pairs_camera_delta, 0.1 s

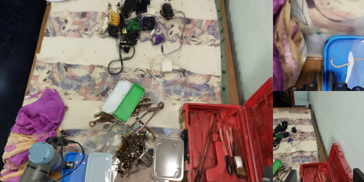R 261 137 411, 24 -46 85, 97 16 -19, 88. L -324 334 1104, -2 41 91, 100 5 -1, 22. Camera 1160, 0 -43 -90

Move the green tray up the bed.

L: position x=+0 y=-2 z=-6 rotation rx=+0.0 ry=+0.1 rz=+0.0 grip=+1
